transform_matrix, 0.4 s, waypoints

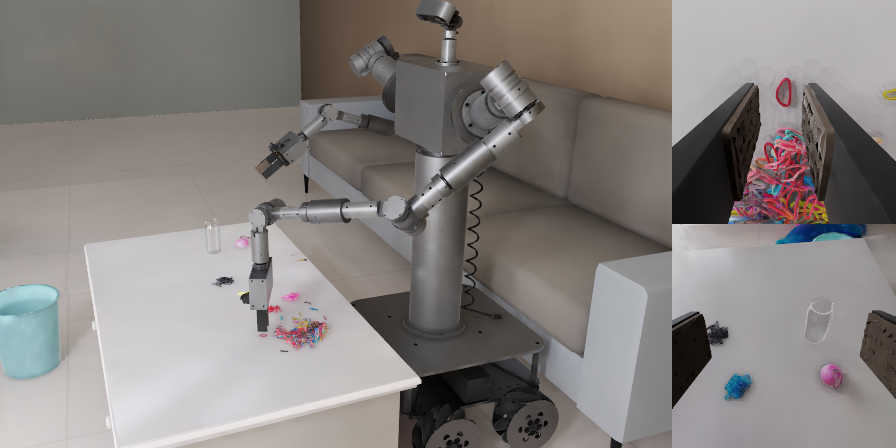R 377 -437 292, 80 1 -60, -2 -100 -4, 78. L 530 121 37, 0 1 -100, -35 -94 -1, 21. Camera 895 1678 897, -32 -88 -34, -94 34 0
right matrix: 0.599 -0.018 0.800 0.377 -0.041 -0.999 0.009 -0.437 0.799 -0.039 -0.600 0.292; gripper: 0.078
left matrix: 0.936 -0.353 0.002 0.530 -0.353 -0.936 0.006 0.121 0.000 -0.007 -1.000 0.037; gripper: 0.021

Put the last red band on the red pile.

right matrix: 0.599 -0.018 0.800 0.377 -0.042 -0.999 0.008 -0.437 0.799 -0.038 -0.600 0.292
left matrix: 0.926 -0.376 0.003 0.530 -0.376 -0.926 0.015 0.119 -0.003 -0.015 -1.000 0.027
